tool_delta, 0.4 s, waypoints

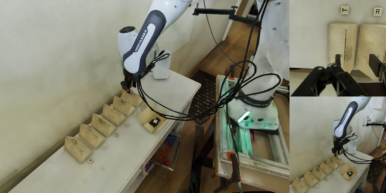R -75 653 640, -2 100 0, -56 -1 -83, 53. Camera 764, 0 75 66, 100 0 0

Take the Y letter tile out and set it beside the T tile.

R571522490500502441501
